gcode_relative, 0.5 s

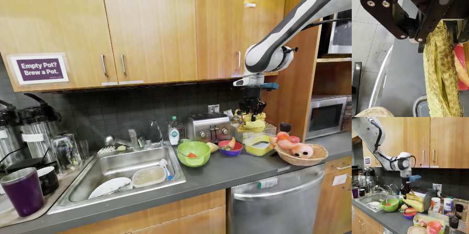R 490 -55 239, 2 2 -100, 100 -7 2, 34. Camera 80 537 409, 90 -38 -21, -40 -91 -8

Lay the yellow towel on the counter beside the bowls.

G91 G1 X5.7 Y120.5 Z-17.2 A-0.2 B-2.5 C-1.1 S0.0
